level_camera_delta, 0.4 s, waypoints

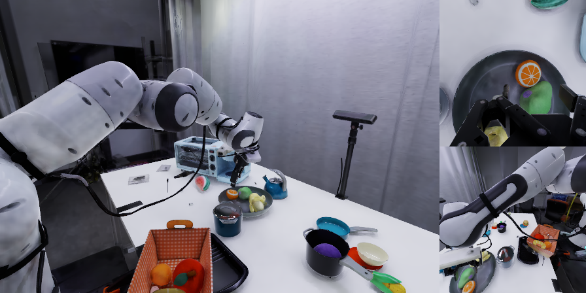R 62 445 957, -21 94 26, 39 -17 90, 78. Camera 552, -1 27 96, 100 3 0

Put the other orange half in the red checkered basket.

R489578527499500496499
